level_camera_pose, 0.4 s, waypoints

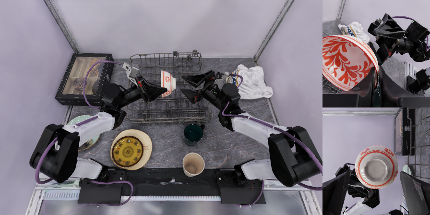R 85 602 455, -68 1 73, 1 100 -1, 85. L -9 576 415, 90 -17 40, 28 -48 -83, 5. Camera 853, -2 87 49, 100 3 0
R521650364432501573501600499085 L498644354590483540528452417005

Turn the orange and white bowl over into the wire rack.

R514651364433503574504600500085 L498644353590484539528452416000
